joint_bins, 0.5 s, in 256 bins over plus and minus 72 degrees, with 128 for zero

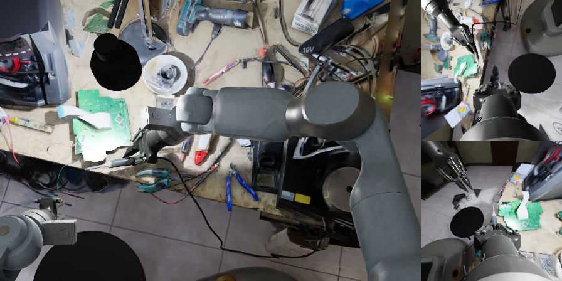R joints 13 81 -92 59 74 -8 -26, 487 155 49, -1 66 -75, 99 -12 -12, 18. L joints 45 -16 13 -113 20 20 50, 397 318 111, 33 -9 -94, -91 24 -34, 28. Camera 127 36 1318, 27 -7 -96, -27 -96 0

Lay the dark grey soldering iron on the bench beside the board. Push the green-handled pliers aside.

122 130 131 122 123 129 127 0 128 128 128 128 128 128 128 71
